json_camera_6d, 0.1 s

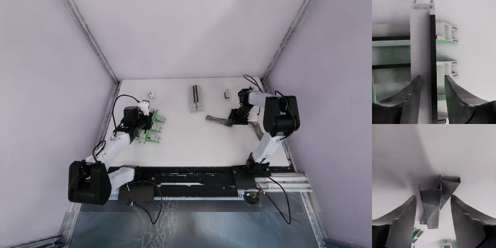R 290 -21 944, -4 51 86, -18 84 -51, 45. L -219 -13 865, 22 -34 91, 97 20 -15, 27. Camera 852, -3 -49 -87
{"right": {"position": [0.290, -0.021, 0.944], "rotation": [0.983, 0.174, -0.062, -0.181, 0.841, -0.510], "gripper": 0.045}, "left": {"position": [-0.219, -0.013, 0.865], "rotation": [0.128, -0.917, -0.377, 0.968, 0.198, -0.153], "gripper": 0.027}}

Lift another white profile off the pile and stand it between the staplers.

{"right": {"position": [0.291, -0.019, 0.953], "rotation": [0.983, 0.176, -0.058, -0.182, 0.850, -0.494], "gripper": 0.046}, "left": {"position": [-0.218, -0.010, 0.874], "rotation": [0.117, -0.922, -0.370, 0.972, 0.182, -0.145], "gripper": 0.028}}
